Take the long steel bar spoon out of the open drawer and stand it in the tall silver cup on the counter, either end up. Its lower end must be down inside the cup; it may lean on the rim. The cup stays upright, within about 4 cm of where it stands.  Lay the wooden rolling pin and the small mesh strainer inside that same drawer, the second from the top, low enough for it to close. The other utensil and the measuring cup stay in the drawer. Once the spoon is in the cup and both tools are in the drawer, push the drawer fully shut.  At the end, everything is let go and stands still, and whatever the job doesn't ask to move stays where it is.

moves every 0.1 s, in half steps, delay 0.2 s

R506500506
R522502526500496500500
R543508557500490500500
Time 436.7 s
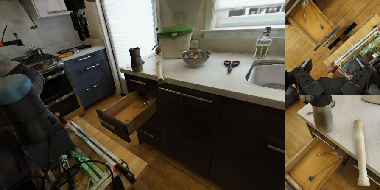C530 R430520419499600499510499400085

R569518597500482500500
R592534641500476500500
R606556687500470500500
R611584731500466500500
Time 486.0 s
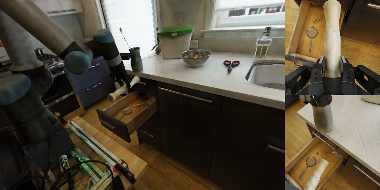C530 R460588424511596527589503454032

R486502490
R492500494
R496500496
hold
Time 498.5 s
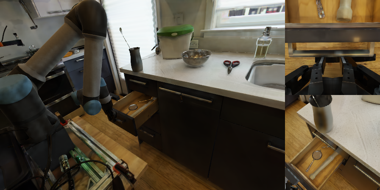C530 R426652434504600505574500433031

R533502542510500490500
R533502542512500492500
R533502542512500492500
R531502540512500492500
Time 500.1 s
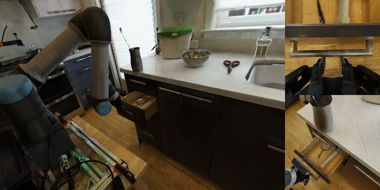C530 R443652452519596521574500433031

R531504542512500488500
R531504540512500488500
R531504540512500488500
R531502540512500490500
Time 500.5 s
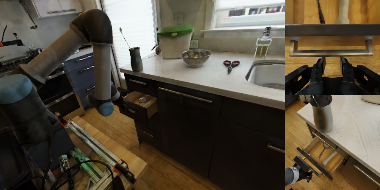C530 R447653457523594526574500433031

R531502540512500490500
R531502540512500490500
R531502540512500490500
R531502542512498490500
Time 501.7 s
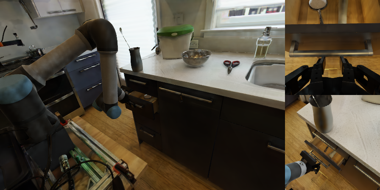C530 R459654471535585539574500433031

R522502532510498492500
R522502532508498494500
R522502532506498496500
R522502532
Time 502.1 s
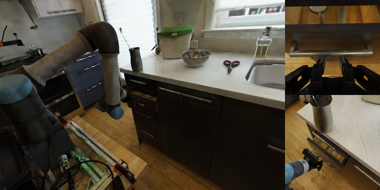C530 R463654475539582542574500433031

R522502532504500498500
R522502532
R520502530
R518502528502500498500
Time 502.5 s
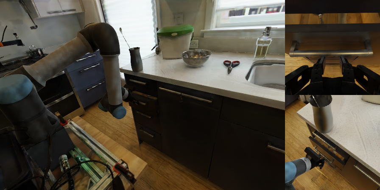C530 R466654478540580544574500433031

R516502524
R514502522
R512502520502498498500
R510502520
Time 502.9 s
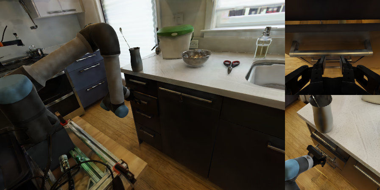C530 R469654481541580544574500433031

R506502516
R506502514
R504502514
R504502514
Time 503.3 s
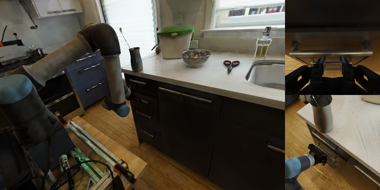C530 R471654483541579545574500433031

R504502512
R502502512
R502502510
R502502510
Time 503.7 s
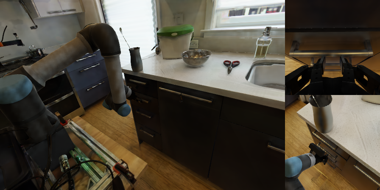C530 R472654484541579545574500433031

R502502510
R502500510
R502500510
R502500510
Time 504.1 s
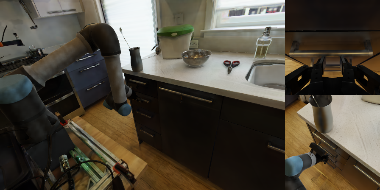C530 R473654485541579545574500433031

R500500508
R502500508
R502498510
R504498510
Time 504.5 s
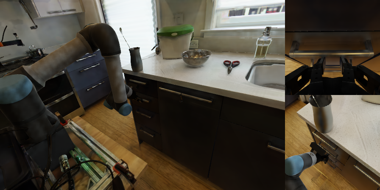C530 R473654486541580545574500433031

R506498512
R506496512
R506496510
R506494510
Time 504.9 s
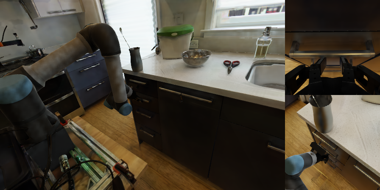C530 R473655486540580545574500433031

R506494510
R506492508
R506492508
R504492508
R504492508
R504492508
R506492508
R484472486504500498540
R464450464504500498540
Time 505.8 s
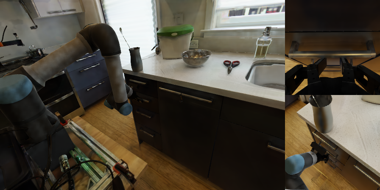C530 R473655486540580545574500433031

R445430443504500498540
R431418427502500498540
R423412417502500498539
R419408413502500498525
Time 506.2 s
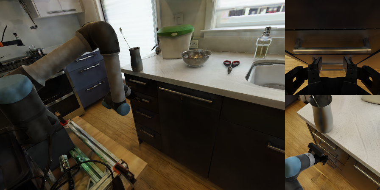C530 R470651483540579545574500433053

R437428433502500498514
R457448453500500500513
R474468474
R486482488
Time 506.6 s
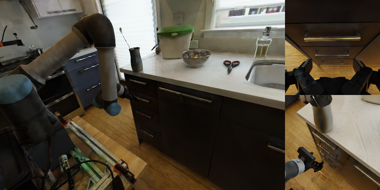C530 R461641473541579546574500433084

R492490496
R496492498
R498494500
hold
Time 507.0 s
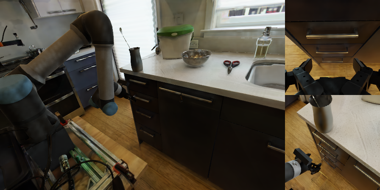C530 R459639471541579545574500433085

hold
hold
hold
hold
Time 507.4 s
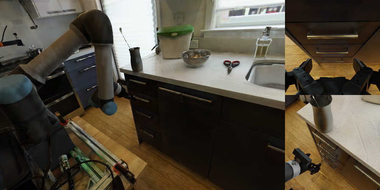C530 R458638471541579545574500433085

hold
hold
hold
hold
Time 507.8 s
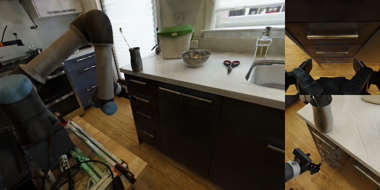C530 R458638471541579545574500433085

hold
hold
hold
hold
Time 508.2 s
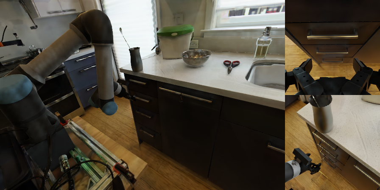C530 R459638471541579546574500433085

hold
hold
hold
hold
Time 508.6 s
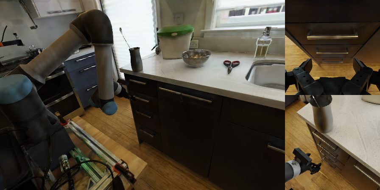C530 R459638471541579546574500433085

done
